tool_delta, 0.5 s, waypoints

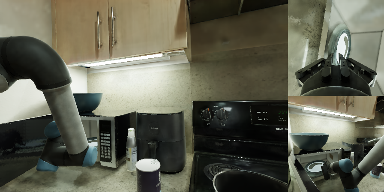R -367 295 831, 6 56 82, 4 -83 56, 19. Camera 326, 0 0 100, 100 3 0

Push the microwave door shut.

R500501471500500500501
